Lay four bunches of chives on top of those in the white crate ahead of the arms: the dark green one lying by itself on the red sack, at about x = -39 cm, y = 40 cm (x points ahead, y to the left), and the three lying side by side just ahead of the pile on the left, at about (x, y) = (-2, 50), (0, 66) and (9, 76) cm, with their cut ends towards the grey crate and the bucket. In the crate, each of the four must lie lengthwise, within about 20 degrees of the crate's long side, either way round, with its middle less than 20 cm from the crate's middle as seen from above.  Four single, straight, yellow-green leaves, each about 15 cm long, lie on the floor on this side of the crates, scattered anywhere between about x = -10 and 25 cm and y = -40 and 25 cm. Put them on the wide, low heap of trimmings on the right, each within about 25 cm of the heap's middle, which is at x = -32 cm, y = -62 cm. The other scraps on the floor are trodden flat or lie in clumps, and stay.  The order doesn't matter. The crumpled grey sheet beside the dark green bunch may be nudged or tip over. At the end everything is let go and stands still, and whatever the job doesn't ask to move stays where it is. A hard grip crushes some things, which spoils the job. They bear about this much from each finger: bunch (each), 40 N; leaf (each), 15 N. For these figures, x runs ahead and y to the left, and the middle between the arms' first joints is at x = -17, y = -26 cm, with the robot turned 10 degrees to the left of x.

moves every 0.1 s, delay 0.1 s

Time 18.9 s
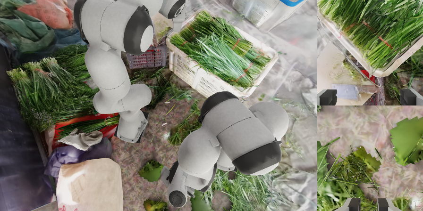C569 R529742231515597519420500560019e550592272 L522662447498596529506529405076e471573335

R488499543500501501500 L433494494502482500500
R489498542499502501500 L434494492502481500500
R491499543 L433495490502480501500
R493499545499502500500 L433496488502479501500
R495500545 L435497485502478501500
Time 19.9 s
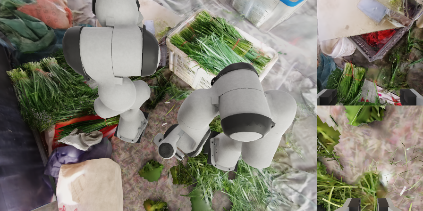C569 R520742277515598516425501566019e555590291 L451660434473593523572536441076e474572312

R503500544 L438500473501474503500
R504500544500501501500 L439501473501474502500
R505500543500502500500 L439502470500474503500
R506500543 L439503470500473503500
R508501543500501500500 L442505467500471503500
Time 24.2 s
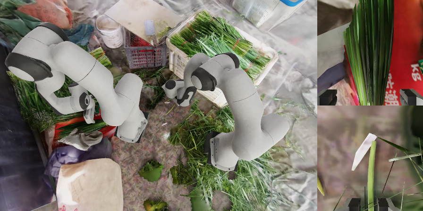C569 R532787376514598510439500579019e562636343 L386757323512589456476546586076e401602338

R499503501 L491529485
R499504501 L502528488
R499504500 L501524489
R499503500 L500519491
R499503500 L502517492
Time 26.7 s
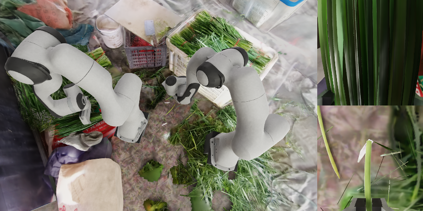C569 R532774376514598511439500579007e565625341 L381759322513589456475546585070e399603337

L500497498
L500497498
L500497499
L500497499
hold
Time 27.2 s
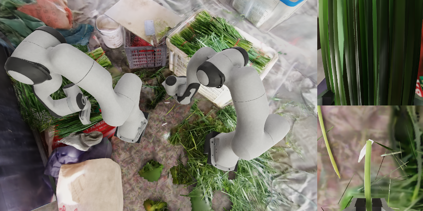C569 R532774376514598510439500579007e566625341 L381758322514588455475547585070e399603336

hold
hold
hold
R500496500 L497491501
R500491500 L494482501
R500482499 L488463503
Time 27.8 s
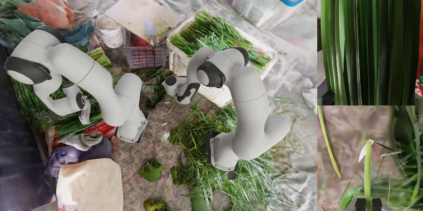C569 R532773376514598510439500579007e566624341 L380756322514588455475547585070e402600335

R500476498 L484451504
R502469491 L480440505
R503465486 L480437506
R504464476500499500500 L483438511500503499500
R504466472 L484438515500506499500
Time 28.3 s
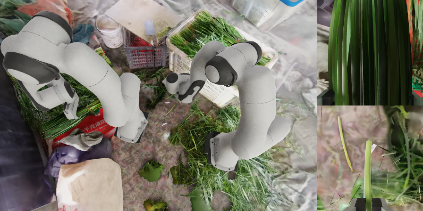C569 R532757371514598511438500579007e570610335 L370725325513588455476547585070e423582327

R502473465500498499500 L488439524500510500500
R500479462500497500500 L491440529500513500500
R496485459 L497446538499519500500
R495488458501499500500 L501450543499522500500
R493491458501498500500 L506457549500525500500
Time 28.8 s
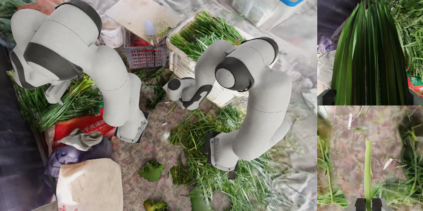C569 R532747353514598511436501577007e571597325 L366698339501588453499547588070e444573323

R492493458501498500500 L509460552500528500500
R492495459501498500500 L513466555500530500500
R491495459 L515469557500531500500
R489496458501498500500 L519472557500531500500
R489497458 L520472556501532501500
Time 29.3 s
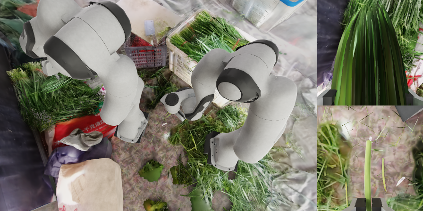C569 R528743330514598512432501574007e566592314 L372679367476588460546547575069e460571321

R490498459500498500500 L526475555501532500500e513500486
R490498459 L530477553501532500500e510500486
R491498459501499500500 L536479551501532499500
R491498458501498500500 L538480549501532500500
R492499456 L545483545501531499500
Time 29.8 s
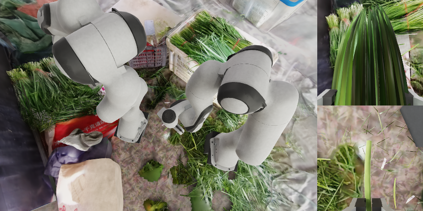C569 R523742308514598513429501571007e562590306 L388667396458589481582546535069e468571315

R493499458501499500500 L548486543501531499500
R495499458501498500500 L552489540501530498500
R495498457 L553490537501528498500
R497499457500499500500 L557493534500527497500
R498499457500498500500 L558493532500527497500
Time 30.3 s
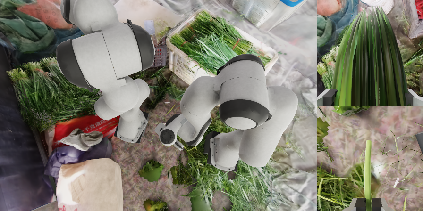C569 R521742285513598514427500568007e558590296 L415661417458590506589543485069e471571309

R499500457 L559495529500526498500
R501500456501499500500 L560495529500525498500
R502501456501498499500 L561497528500525497500
R503501456 L561497529499525497500
R504501457500499500500 L561498525499525498500
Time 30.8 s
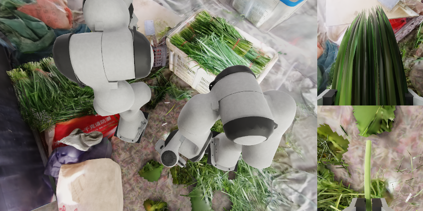C569 R522741260513598515424500565007e554590286 L451660433470592524570538440069e470571310

R506501458500498500500 L564498522499525498500
R508501457 L566498519500525498500
R509501456500499500500 L565499517500525498500
R511502457500498500500 L566500512499525499500
R513503459500498500500e492507485 L566501509499525499500
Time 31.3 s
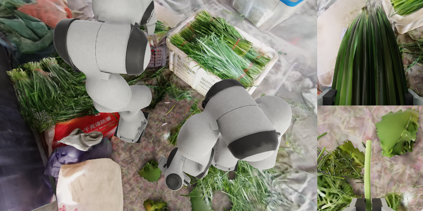C569 R527741240512598515421500562007e551591277 L482660440484593532539536415069e468571316

R517504461501498500500 L567501505500524499500
R519504462 L574506501499526498500
R524504464500498500500 L576511495498524499506
R526505465 L567506496500522499491
R531507472500498500500 L563505493501522499491
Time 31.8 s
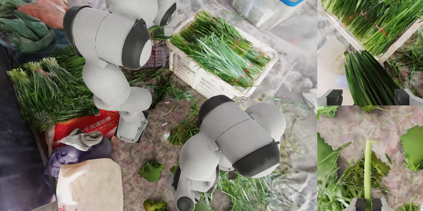C569 R540743218512598516418500558007e549594268 L520661440501594535493535407056e470571323

R500500500500500500500 L500500500500500500491
R500500500500500500500 L500500500500500500491
R496500502 L499498502501505502491
R512503491 L527505493500504498491
R502501495 L502503501500500500491
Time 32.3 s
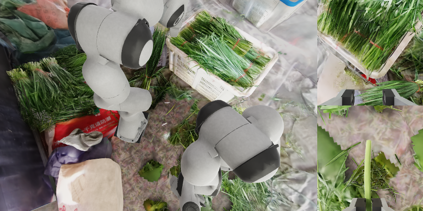C569 R543743216512598517417501556007e548595266 L528661438505593535485536408034e471571325

R496500502 L494499507501500500491
R499501501 L502501501500500499492
L504501500500500499491
L500501502500500500493
L499501502500500500496
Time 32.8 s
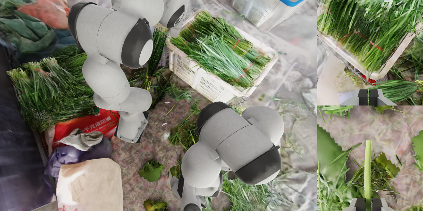C569 R543743216512598517418500557007e548595265 L527661439505593536485536408007e471571326

L500500501500500500495
hold
hold
hold
R509503498 L499501500499496500540
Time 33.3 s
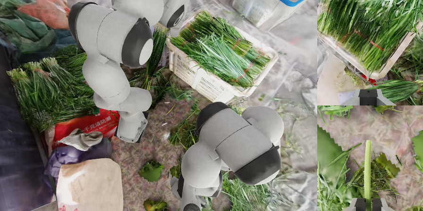C569 R543743216512598517418500557007e548595264 L527661439505593536485536408000e471572326

R518505495 L497501500497493501540
R538510489500498500500 L493501499495487502540
R548513485501497501500 L491500499494482501540
R558520483501497501500 L488501499492477501531
R559524482501497501500 L487502499490473500514
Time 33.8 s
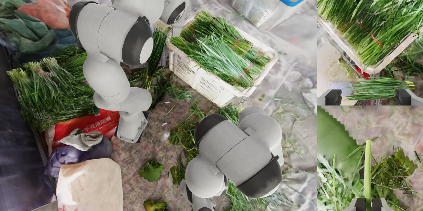C569 R560748211512598518416500554007e547599255 L524662438497596528507528404071e471572327

R547535488 L487501499489472499500
R533544493500499501500 L489500498490473498500
R514540498 L488501497490473497500
R506529499 L488501498491473496500
R498509498 L487501499491472495500
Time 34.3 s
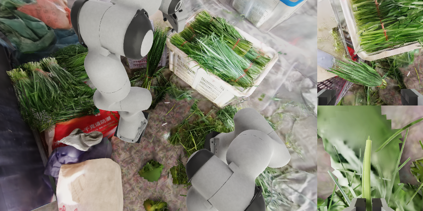C569 R580766207511598519414499552007e544615235 L517663437491599506556510418078e471572332

L487501498492472494500
R501498500500500500512 L488502498492473494500
R500498500500500500512 L488503497493473494500
R500498500500500500507 L488504497494472494500
L487505497494472494500
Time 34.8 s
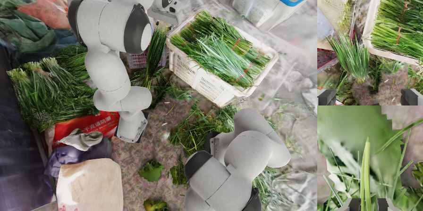C569 R579768207510598519414499552018e544617235 L510664436503600491590493458078e469573335

R499490498 L486507496494472495500
R499482497 L486508496494472496500
R489465498 L486510496493473497500
R480455500 L486512496493473497500
R459459506501501499500 L485514496492473498500
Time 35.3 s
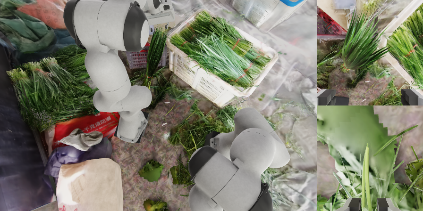C569 R577758205510598518415499552018e546609240 L502669435518597484598484511078e467573335

R447469512 L486515496491473498500
R440483515501502498500 L486517496490474497500
R440486515501502498500 L486517497490474496500
R445488524502501498500 L485518497490474495500
R448489533502501498500 L486518497491474494500
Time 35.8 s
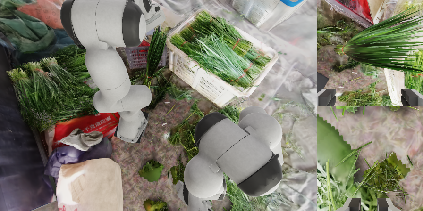C569 R548745212512597520416499555018e548596260 L494677433532592479579486560078e464573338

R457492546501502499500 L486518497492474494500
R463494551501502499500 L486519496492475494500
R473496558501501498500 L488521495492475493500
R478497560501501498500 L488523495492475492500
R484499563501501499500 L489525494493475492500
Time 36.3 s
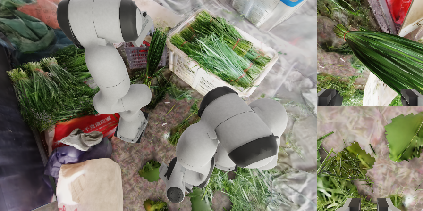C569 R527742238515596522418499558018e550593276 L487687431552584485540492591078e461574342

R487500563501501500500 L489526493493475492500
R491503563501501499500 L491528492492475492500
R492504564501501499500 L491530491492476492500
R494507564500501499500 L493532491492477491500
R496508564500501500500 L493533490492478491500
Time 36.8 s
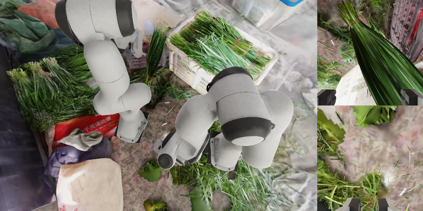C569 R521742272517596524420499560018e553591289 L481702427567574501493505600078e457577348

R499511564501502499500 L494535489493478490500
R500514564 L494536489494478489500e494514526
R502516562501501499500 L494537488495478488500e492517528
R505517563 L495537489495479488500
R508519562500501499500 L495532492497481489500
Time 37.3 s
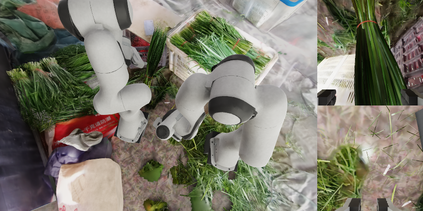C569 R521748305519595525422499563018e554595302 L478721421576561521457524587078e452584360

R508520562500501499500 L495527492499484490500
R508521561501501499500 L497517495500489493500
R507522561 L499512496500492495500
R506535549501501500500e495535532 L499504500500496498500
R505547540e490546532
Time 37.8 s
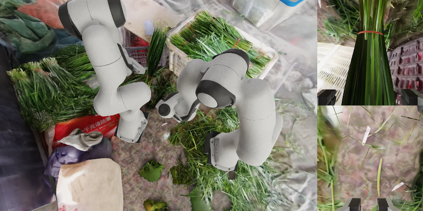C569 R526760340522594526425499566018e552609318 L476732418577551538442533574078e446592369

R505556523
R506554515
R506538509
R505525508
R502509506
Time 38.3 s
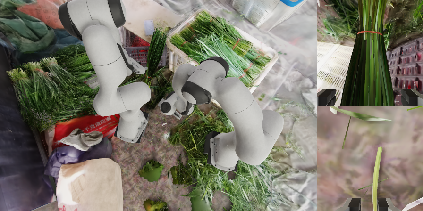C569 R529782347522594526425500566018e547628327 L476732418577551538442533575078e445592369

R501503502
hold
hold
R499504503500502499500 L506508500
R498507505500504499500 L511516501
R498510504499503499500 L518527503
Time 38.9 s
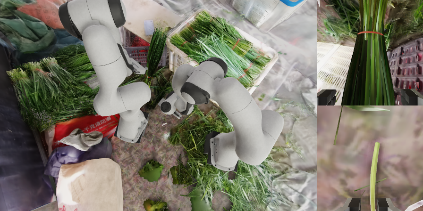C569 R529784349522594526426499567018e547630327 L477733418577551537442533575078e445593370

R500509502 L520532505
R501506501 L520526507
R500504500 L519519509
R499503500 L517512510
R500503500 L516511509
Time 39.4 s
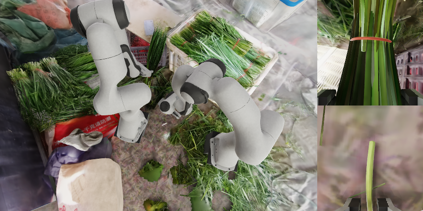C569 R529787350523594525427500568018e547633329 L486745421578551537442533575078e447603380

R500503500 L512504509
R500503500 L508497510
L503495506
R500501500 L501498502
R500501500500500499491 L501501499500500500495
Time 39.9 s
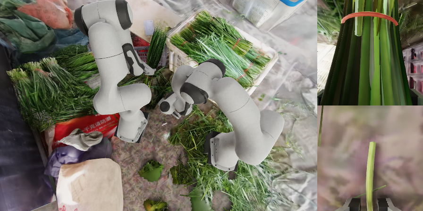C569 R529788350523594525427500568018e547634329 L491745424577551537442533575078e449604381

R500501500500500499491 L501501500500500500495
L500501501501500500491
L500501501501499500491
L500501501501500500491
L500501501500500500491
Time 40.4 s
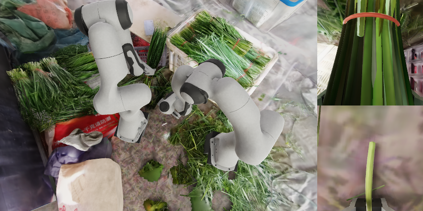C569 R529788350524594525427500568007e547634329 L491745424577551538442533575070e449604381

L500501501500500500491
L500501501500500500495
L500501501500500500495
R501494499 L497493500500500500495
R501487499 L495485499500500500506
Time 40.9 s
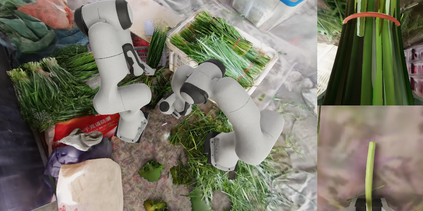C569 R529788350524594525427500568007e547633329 L491745424577551538442533575069e449603380

R500473500 L492469498
R498463503 L491456496
R500468501 L494458494
R501478500 L496468495
R501491500 L499485496
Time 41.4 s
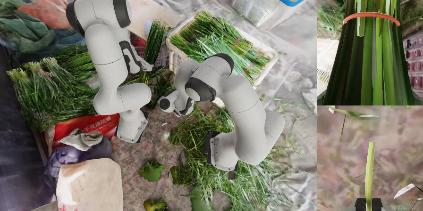C569 R529776349524594525427501568007e550623327 L487730424577552538442532575069e450592371

R499495502 L501494498
R500497501 L501497498
R499497501 L501497498
R499497502 L501497498
R499497502 L501497498
R500498501 L501497499
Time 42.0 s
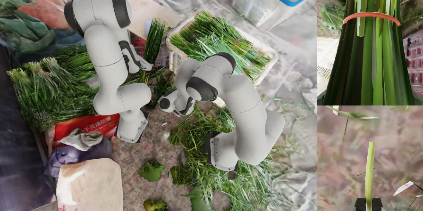C569 R529774349524594525427501568007e551621327 L487728423577551538442533575069e451590369

L500497500
hold
hold
hold
hold
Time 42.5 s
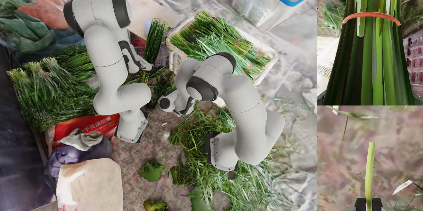C569 R529774350524594525427501568007e552618326 L487728423577551538442533575069e452588366

hold
R500490500 L502493501499502502500
R500480499 L504487503498503504500
R497464486 L507472506495506508500
R495456473 L510463507494509511500
R492462451500498499500 L511452509493511514500
R490471440 L511448509492512515500
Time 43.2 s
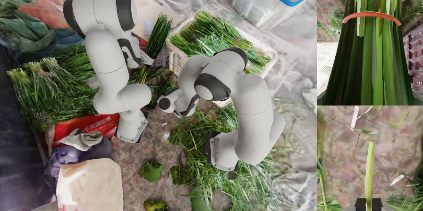C569 R527760342523594525426500568007e555608321 L490715426574562526447531579069e457582357

R489482433501499500500 L511447509492513516500
R488482436501498500500 L511446511492512516500
R490482437 L513447512493512517500
R492483436500499499500 L515447512494514517500
R493485435501498499500 L522450511497516518500
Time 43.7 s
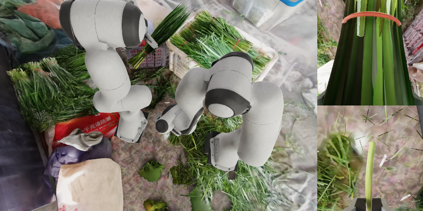C569 R521748304523594526423500564007e554596303 L498685431552585498460526588069e465573336

R495486434 L527452510499517518500
R499488434500498500500 L538461507502519517500
R501490434 L544466506504521515500
R504493434501499499500 L550477504507522512500
R506494433501498499500 L554484503508523510500
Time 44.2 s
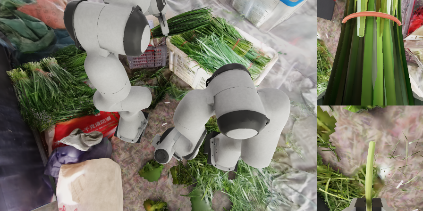C569 R521743273522594528421500561007e552592290 L514666433524596490487514598069e469572332

R509497432 L557494500509522507500
R511499434500499500500 L558498499510521505500
R516502436500498499500 L557502498511521502500
R520502436 L558502498511522501500
R529504439501499500500 L558502498510522500500
